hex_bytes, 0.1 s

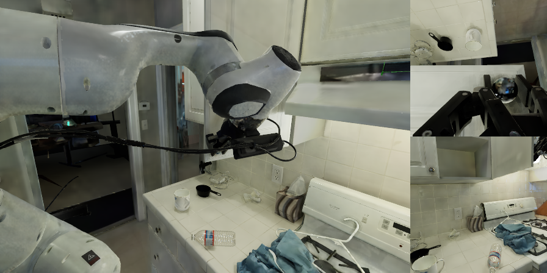R 40 205 600, -31 73 61, -89 1 -46, 31. Camera 698, 0 26 97, 100 0 0

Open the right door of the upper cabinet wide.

81B7FF7E87EE7FD7ECFF4
